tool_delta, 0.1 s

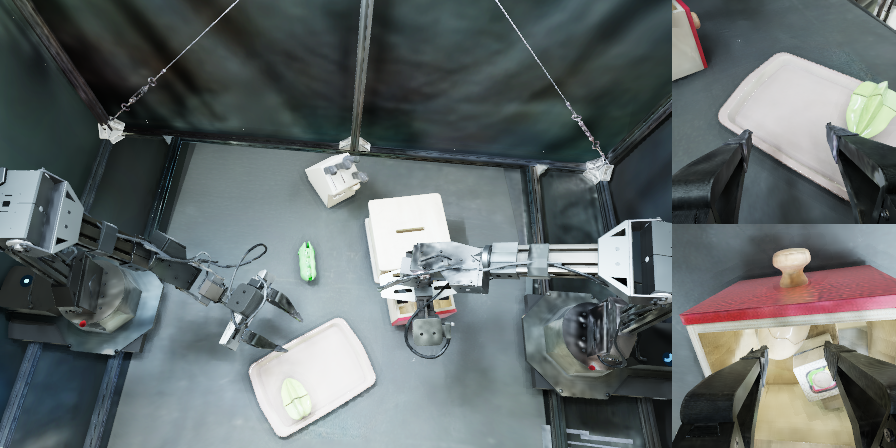R 184 877 248, 17 98 1, -98 17 -3, 39. L -72 864 167, 82 42 -39, -43 0 -90, 56. Camera 940, 2 91 42, 100 -2 0

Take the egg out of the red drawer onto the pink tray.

R503493517504500499495 L500500500500500500499
